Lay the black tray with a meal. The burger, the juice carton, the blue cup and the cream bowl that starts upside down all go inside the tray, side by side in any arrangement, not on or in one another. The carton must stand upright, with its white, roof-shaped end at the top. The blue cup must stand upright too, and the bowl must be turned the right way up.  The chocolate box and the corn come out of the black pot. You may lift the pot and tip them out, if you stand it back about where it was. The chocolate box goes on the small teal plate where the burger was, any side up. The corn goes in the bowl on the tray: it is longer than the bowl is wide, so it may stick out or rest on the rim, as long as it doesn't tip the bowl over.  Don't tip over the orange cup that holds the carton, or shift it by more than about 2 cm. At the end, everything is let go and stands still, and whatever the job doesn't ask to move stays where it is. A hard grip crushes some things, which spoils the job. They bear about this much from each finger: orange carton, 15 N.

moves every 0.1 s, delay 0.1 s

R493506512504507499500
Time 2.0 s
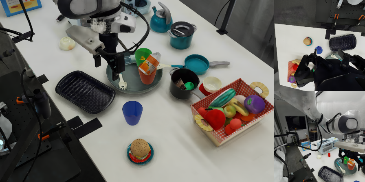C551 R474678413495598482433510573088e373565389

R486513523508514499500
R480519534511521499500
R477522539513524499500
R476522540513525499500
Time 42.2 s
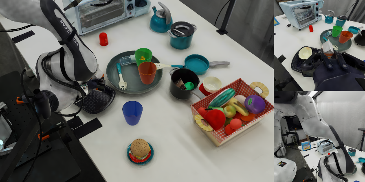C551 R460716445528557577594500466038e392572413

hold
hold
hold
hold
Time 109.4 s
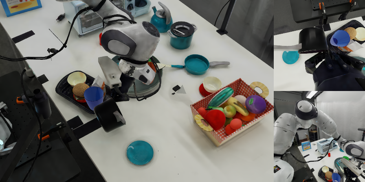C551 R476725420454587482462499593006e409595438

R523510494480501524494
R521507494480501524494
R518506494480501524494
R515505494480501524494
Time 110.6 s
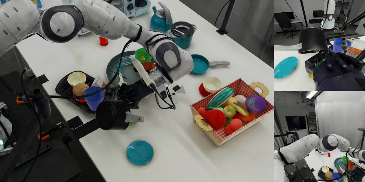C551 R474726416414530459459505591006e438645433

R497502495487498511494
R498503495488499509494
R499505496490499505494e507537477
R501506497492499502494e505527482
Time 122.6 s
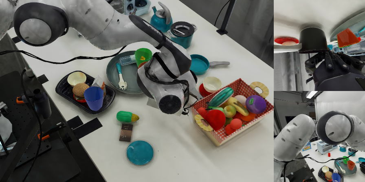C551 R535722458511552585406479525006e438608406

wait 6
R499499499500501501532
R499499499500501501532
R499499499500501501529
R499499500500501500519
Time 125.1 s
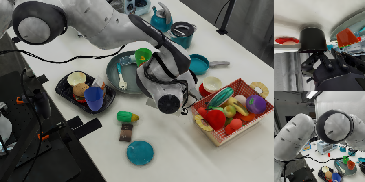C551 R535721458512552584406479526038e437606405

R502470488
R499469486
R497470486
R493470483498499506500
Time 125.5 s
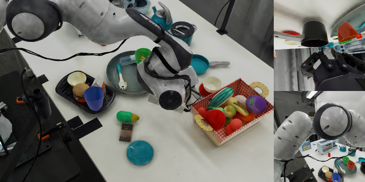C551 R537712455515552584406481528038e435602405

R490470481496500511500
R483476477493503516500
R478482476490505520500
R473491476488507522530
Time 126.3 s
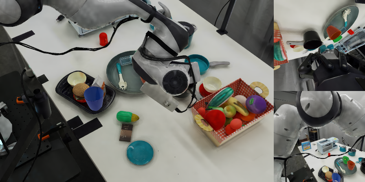C551 R529705443505570572421459545068e427592405

R473511477484512520500
R474511477484513520500
R474511477483513519500
R475511476483514519500
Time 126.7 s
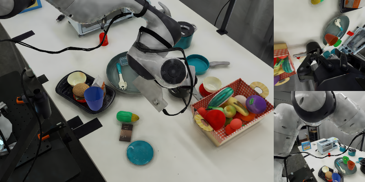C551 R522708437498580560437453562068e424589407

R475511477483514518500
R475511477482515517500
R475512477482515516500
R475512477481515516500
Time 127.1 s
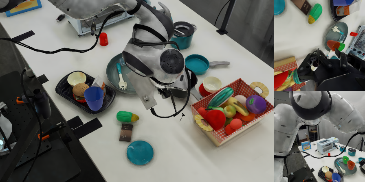C551 R515712431492588547455455577068e421588410

R476511477481515515500
R477511477481516514500
R477511476481516513500
R477511476480517513500
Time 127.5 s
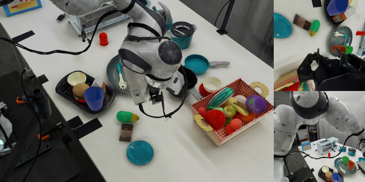C551 R508716426485593533475464590068e419587414

R478511475479517512500
R480511476480516511500
R483510478481514509500
R487510480483511508500
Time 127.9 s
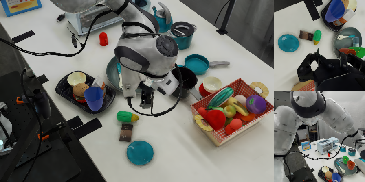C551 R502719421479596521491477597068e417587417

R493508483487508505500e502504506
R495506484489506504500e503504505
R496505484490506504500
R496505485490506504500
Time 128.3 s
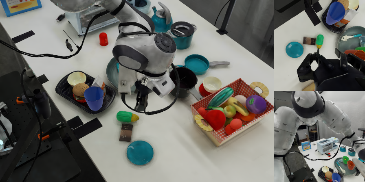C551 R498721418476596512501488599068e417587419

R496505486490505504500
R495505486489505504500
R495504486489505504500
R497503487491504503500
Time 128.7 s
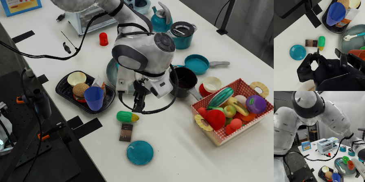C551 R496722416474596508507494600068e416587419

R499502489493502503500
R501501490495501502500
R502500490495500502500
R502500491496500502500
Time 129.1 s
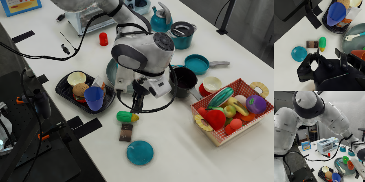C551 R496722415474596506509496600068e416588420

R502500491496500502500
R502500493496500502500
R502499496497500502500
R503499499
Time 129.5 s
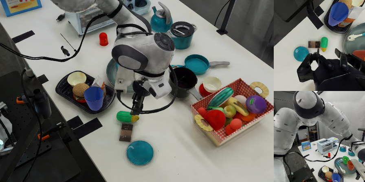C551 R496722413473596503509500600068e417588421

R503499501
hold
hold
hold
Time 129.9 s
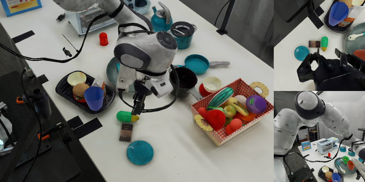C551 R496722413472596502509501600068e417589422

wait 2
R495514499501501499500
R493526499501503499500
R491535499501503499500
R492537500501504499500
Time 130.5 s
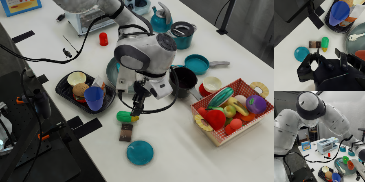C551 R495726413471596501511502599068e418591423

R495529500502503498500
R497524501502502498500
R498519502503501497500
R498517503503500497500
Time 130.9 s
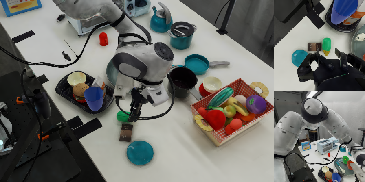C551 R493733412470595500513504599068e421594425

R498513503503500497500
R498512503503500497500
R498512503504500497500
R498513503504500497500
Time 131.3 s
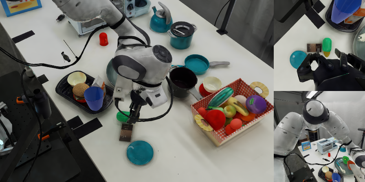C551 R492736412470595500513504599068e421595425

R497514502504500497500
R497514501503499497500
R498512501503499497500
R499509502503499498500
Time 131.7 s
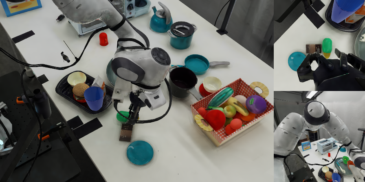C551 R492739412470596500514504599068e422596426

R500506502504499498500
R501504502504499497500
R501504502504499497500
R501504502504499497500
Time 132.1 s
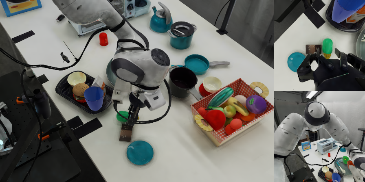C551 R492739413471596501513503599068e422597426

R499503501503499498500
R498501500
hold
R499498502
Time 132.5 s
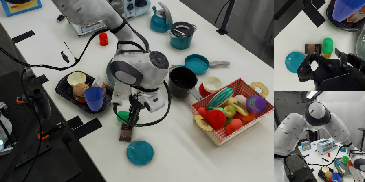C551 R492741412472596503513501599068e423597425

R499497502
R499497502
R499497501
R499497501
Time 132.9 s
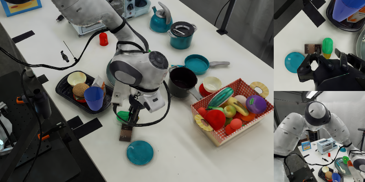C551 R492741413472596503512501599068e423597425

hold
hold
hold
hold
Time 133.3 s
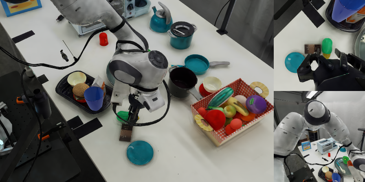C551 R491740413473596504513500599068e422596425

hold
R500501499500500500460
R500501499500500500460
R500501499500500500460
R501501499500500500468
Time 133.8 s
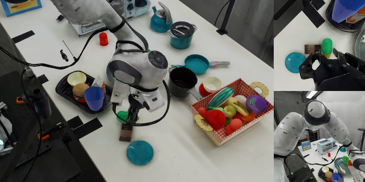C551 R491740413472596504513500599049e422596425

R501501500500500500479
R501501499500500500482
R501501499500500500482
R501501499500500500482
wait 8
R500484501
R499467502
R492445507
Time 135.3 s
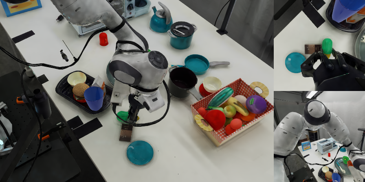C551 R492739413473596504513500599040e421595424

R483427513
R468421524498503500490
R467439521499504500490
R457444526498506499490
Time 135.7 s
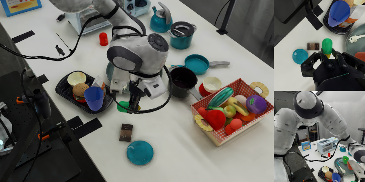C551 R491721417476597502511500599040e412585421

R454457524496509497490
R452463525494511494490
R452467528494513491490
R460476522496510493490
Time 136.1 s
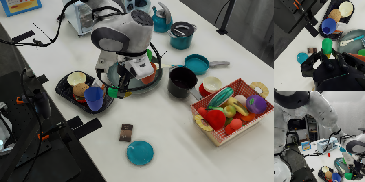C551 R482710424481598497519506598040e399575413

R459480523497511492490
R460483523497512491490
R457484526496513490490
R463487523499511492490
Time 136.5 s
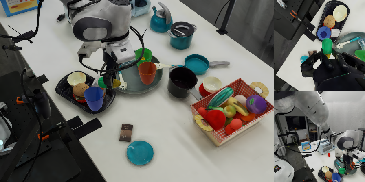C551 R474706429489599493527510596040e391569404

R461490525500511492490
R461493525499512491490
R458495528497513489490
R465497522498511492490
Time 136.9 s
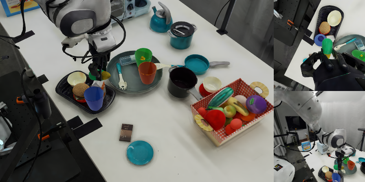C551 R463704438499599490538510592040e385567394

R465501522498511491490
R466504520498512490490
R464507522497513488490
R470506516498511491490
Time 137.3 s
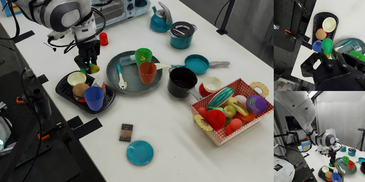C551 R453705447508599487547508588040e382566391

R472512515498511491490
R475516513498511490490
R477519513498511490490
R479520511497511490490
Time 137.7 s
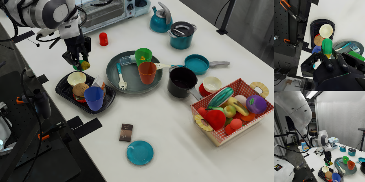C551 R444708453516598485555504584040e380566394

R487516506498508493490
R493517503498507495490
R497517501498505496490
R498517499498505496490
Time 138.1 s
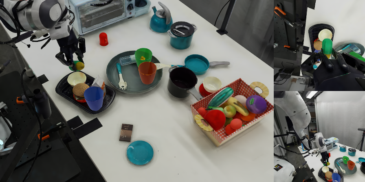C551 R440712455520596483560502580040e381566398

R499516499498504497490
R499515499499504497490
R500513500499503497490
R500512500499503497490
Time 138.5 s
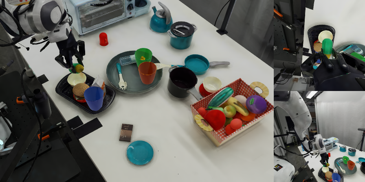C551 R439716456522596482561501579040e382567403

R500512500498503497490
R500510500498503497490
R501507499499503498490
R503504500499502498490
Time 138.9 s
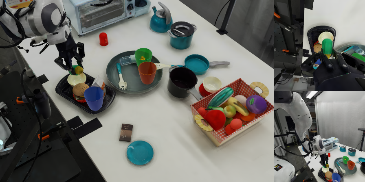C551 R438719456522596481562501578040e383567405

R503502500
R504501499499502498490
R504501499499502498490
R503501499
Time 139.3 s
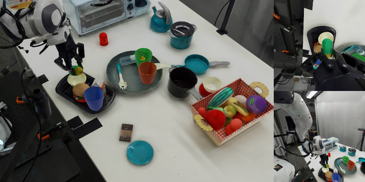C551 R438719456523596481563500578040e383568406

R503501499
R502501499
hold
hold
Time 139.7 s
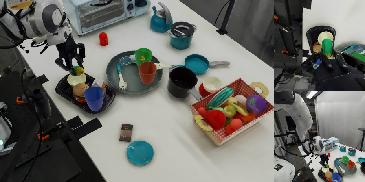C551 R439720456524595481563500577040e383568407

hold
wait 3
R499509500
R499517500
R498523501
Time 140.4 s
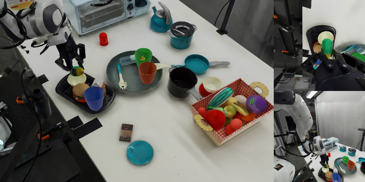C551 R439721455524595480564501577040e384568408

R499522503
R500521504
R501518504
R501516504
